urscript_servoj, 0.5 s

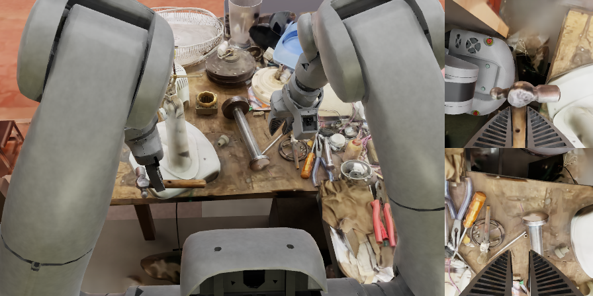R joints 104 22 175 -104 8 32 -20, 548 -150 150, 32 9 -94, -11 99 5, 25. L joints -116 -24 -175 -123 57 10 54, 382 150 162, -4 -13 -99, 97 23 -7, 19. Camera -121 36 868, 65 -4 -76, -4 -100 1
servoj([1.8181, 0.3779, 3.0517, -1.8065, 0.1350, 0.5642, -0.3452]) # right
rq_move(203) # right
servoj([-2.0330, -0.4211, -3.0601, -2.1393, 0.9905, 0.1793, 0.9390]) # left
rq_move(214) # left

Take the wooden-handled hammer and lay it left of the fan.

servoj([1.6046, 0.3745, 2.9975, -1.4714, 0.6561, 0.8013, 0.1607]) # right
rq_move(204) # right
rq_move(255) # left
